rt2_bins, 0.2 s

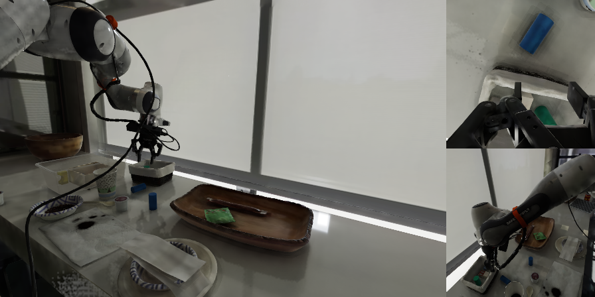R 660 317 126, -8 12 -99, -48 87 14, 54. Camera 1 -468 407, 85 49 -21, 50 -86 3

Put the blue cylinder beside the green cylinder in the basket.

0 120 122 119 129 138 102 97
